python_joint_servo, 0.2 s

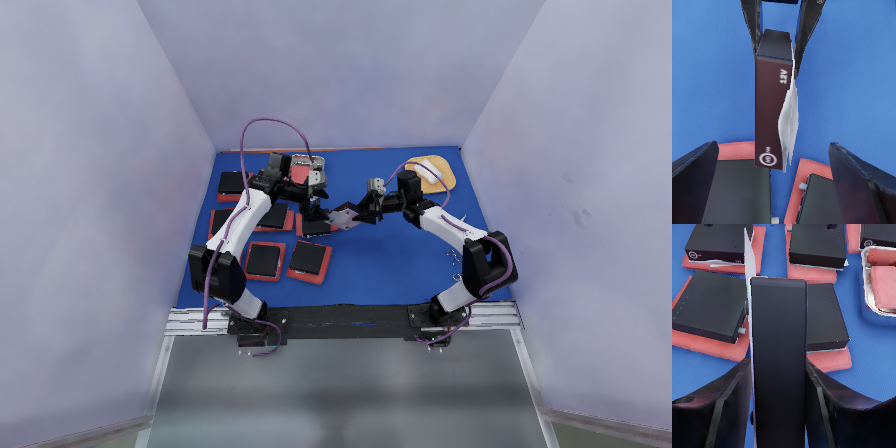R joints 21 90 57 4 -65 -28, 311 -33 190, 3 98 -21, 100 -3 1, 32. L joints -18 92 83 -45 58 48, 312 63 241, 2 -90 -43, -100 -4 3, 78. Camera -140 45 955, 47 -1 -88, -4 -100 0
right.servo_j([0.360, 1.572, 0.989, 0.077, -1.127, -0.489])
right.gripper.move(0.032)
left.servo_j([-0.320, 1.604, 1.454, -0.783, 1.017, 0.832])
left.gripper.move(0.078)

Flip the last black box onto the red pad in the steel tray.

right.servo_j([0.366, 1.566, 0.976, 0.048, -1.139, -0.496])
right.gripper.move(0.016)
left.servo_j([-0.326, 1.572, 1.431, -0.774, 1.055, 0.834])
